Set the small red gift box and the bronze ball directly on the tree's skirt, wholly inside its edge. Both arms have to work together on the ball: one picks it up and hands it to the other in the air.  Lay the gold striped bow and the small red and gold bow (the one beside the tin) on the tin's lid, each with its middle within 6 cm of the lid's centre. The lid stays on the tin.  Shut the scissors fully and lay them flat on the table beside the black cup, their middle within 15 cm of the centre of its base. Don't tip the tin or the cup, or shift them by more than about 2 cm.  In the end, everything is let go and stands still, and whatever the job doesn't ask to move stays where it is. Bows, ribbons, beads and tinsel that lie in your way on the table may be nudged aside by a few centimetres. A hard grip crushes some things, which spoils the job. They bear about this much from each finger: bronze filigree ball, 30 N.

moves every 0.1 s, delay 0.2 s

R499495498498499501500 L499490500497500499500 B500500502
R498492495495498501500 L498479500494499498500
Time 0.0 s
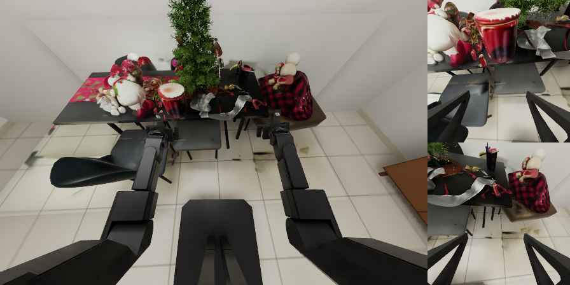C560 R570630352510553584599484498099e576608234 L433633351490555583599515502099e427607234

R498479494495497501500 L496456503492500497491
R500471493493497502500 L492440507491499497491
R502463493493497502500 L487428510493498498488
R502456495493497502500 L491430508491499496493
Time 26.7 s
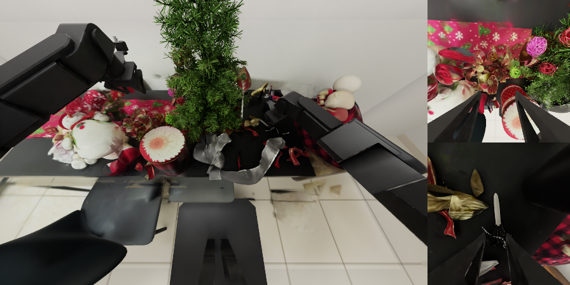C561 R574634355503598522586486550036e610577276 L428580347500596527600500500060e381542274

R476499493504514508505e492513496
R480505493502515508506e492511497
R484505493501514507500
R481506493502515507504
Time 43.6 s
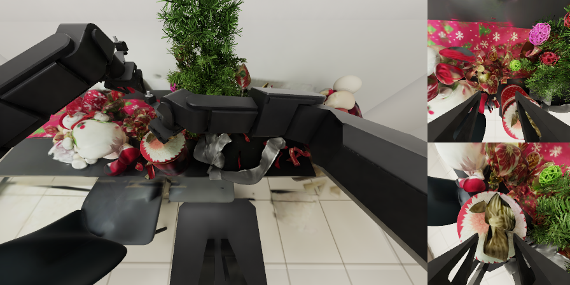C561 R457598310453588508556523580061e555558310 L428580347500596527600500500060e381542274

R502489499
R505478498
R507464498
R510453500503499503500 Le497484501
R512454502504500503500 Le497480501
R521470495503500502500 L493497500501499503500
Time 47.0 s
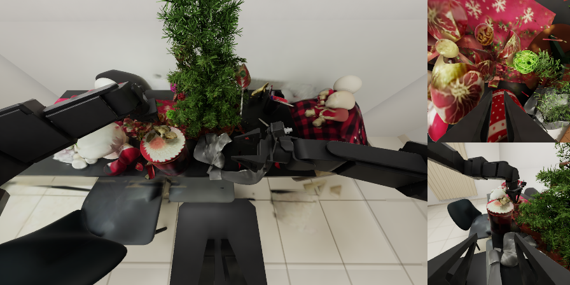C561 R514586292403515519520507598065e632555264 L434613340507597521596487526020e385550276

R512503504504500504500
R510502505504500503500
R509501505504501503500
R510501504505500504500
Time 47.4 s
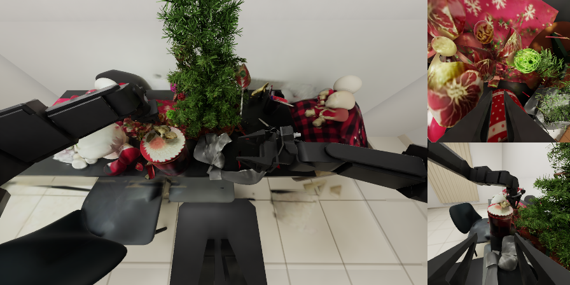C561 R517586292402506518518504598065e633555262 L435614340507598520596488526020e385550276

R509501503504500503500
R507502506
R504500505
R503499504
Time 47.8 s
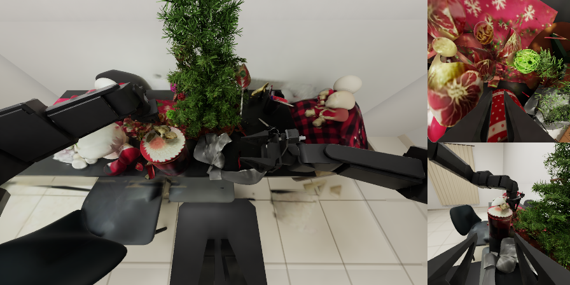C561 R520587292401500517517501599065e634555261 L435613340507598521596488526020e385550276

R502498503
R502498503
R502499502
hold
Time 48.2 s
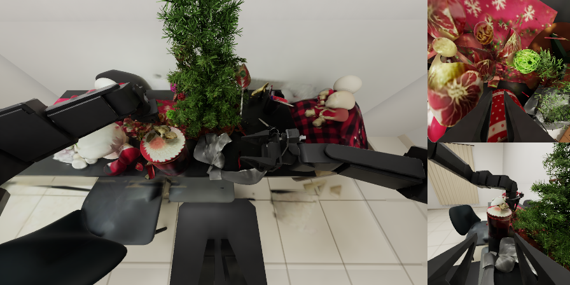C561 R520587293402500517517500598065e634555260 L435613340507598521596488526020e385550276

hold
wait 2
L501504499499500501500
L501507499498499502500
L502509499498500502500
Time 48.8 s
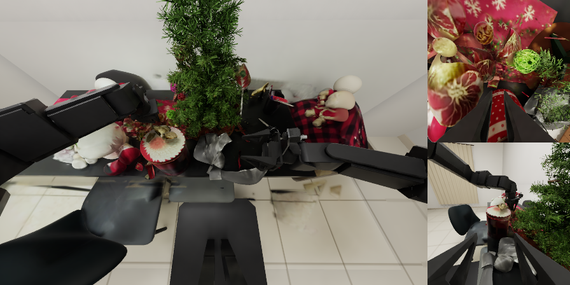C561 R521587293402500518518499598065e634555260 L435614340507598520596488526020e385550276

L502508499498500502500
L499508499498500503500
L499507500499500503500
L499508500499500503500
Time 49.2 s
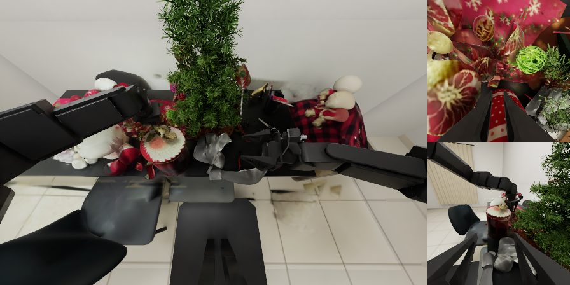C561 R521587293402500518518499598065e634555260 L435616339505598518596491527020e387551278

L499508500498500503500
L499508499498500503500
L498507500499500503500
L497507499498500502500
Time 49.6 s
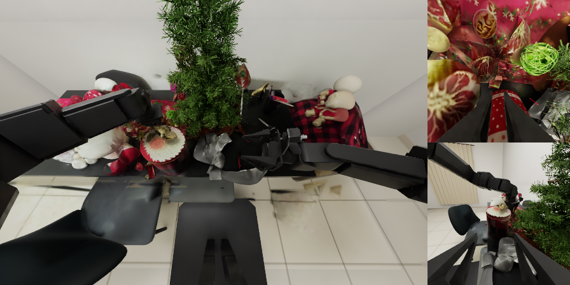C561 R521587293402500518518499598065e634555260 L435619338501599515596495527020e388551280

L496507500498499503500
L495507501499499503500
L498505501
L499506499498500502500
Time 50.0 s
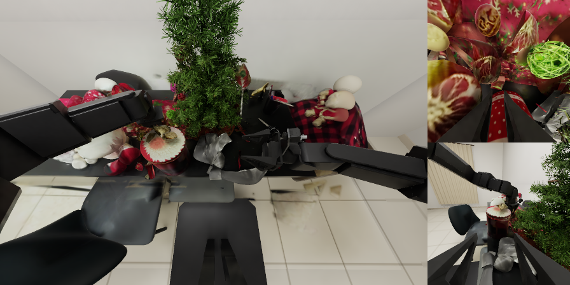C561 R521587293402500518518499598065e634555260 L434622338498599512596499528020e389551281

L501507498498500503500
L504508500498500503500
L504507500498501502500
L502507500499500503500
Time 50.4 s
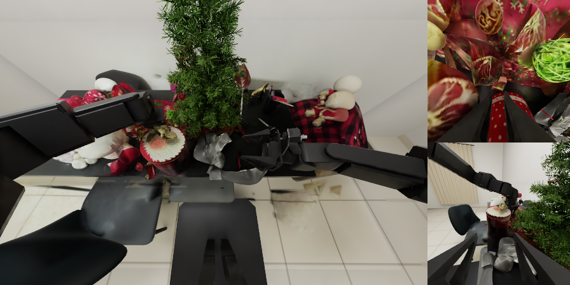C561 R521587293402500518518499598065e634555260 L434624338495599510596502529020e391552282

L501506500499500503500
L503507499498500502500
L503507500499500502500
L502507500499500503500
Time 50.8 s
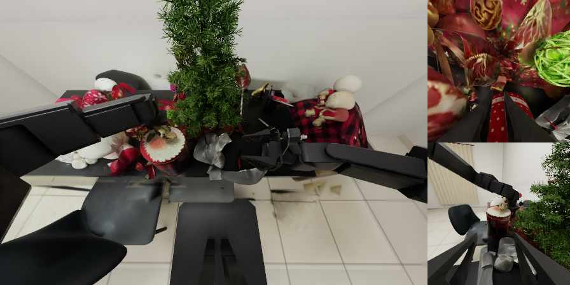C561 R521587293402500518518499598065e634555260 L435627337492599506596506528020e394553285

L501508499498500503500
L502508500498500503500
L502506501
L501506500499500502500
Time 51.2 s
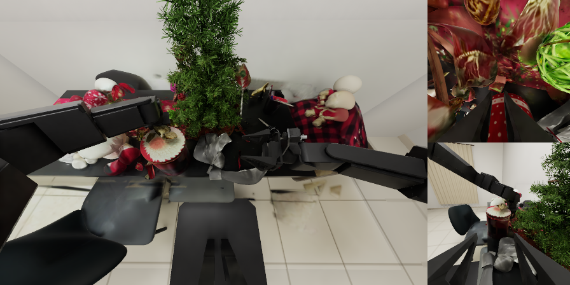C561 R521587293402500518518499598065e634555260 L436629336489599504595509528020e396554287

L500507499498500503500
L499509499498500503500
L501508500498500502500
L499508499498500502500
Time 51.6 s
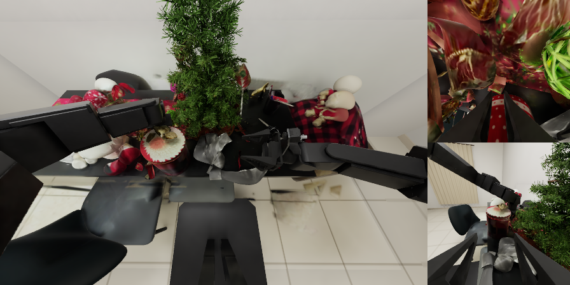C561 R521587293402500518518499598065e634555260 L437632336486599501595514528020e398554289

L499507500
L499507499499500503508
L500509498498500503508
L501510497497500502505
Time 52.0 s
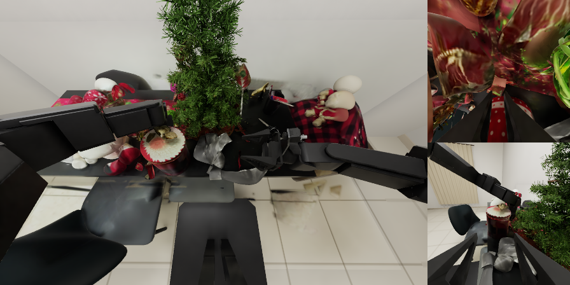C561 R521587293402500518518499598065e634555260 L437634336483599498595516528021e400555290

L500506499
L498506497498500502517
L498507495497500502517
L499507496497501501523
